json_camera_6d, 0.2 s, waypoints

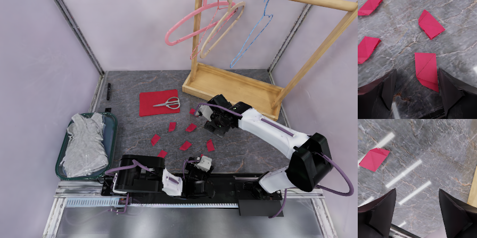R 207 42 816, -4 15 99, 52 -84 15, 64. L 106 210 837, 35 -63 69, 93 35 -14, 62. Camera 857, -3 -49 -87
{"right": {"position": [0.207, 0.042, 0.816], "rotation": [-0.852, -0.521, 0.042, 0.521, -0.840, 0.150], "gripper": 0.064}, "left": {"position": [0.106, 0.210, 0.837], "rotation": [0.157, -0.690, -0.707, 0.925, 0.353, -0.140], "gripper": 0.062}}

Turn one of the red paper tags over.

{"right": {"position": [0.207, 0.042, 0.816], "rotation": [-0.852, -0.521, 0.042, 0.521, -0.840, 0.150], "gripper": 0.064}, "left": {"position": [0.118, 0.213, 0.841], "rotation": [0.109, -0.709, -0.696, 0.923, 0.333, -0.195], "gripper": 0.062}}
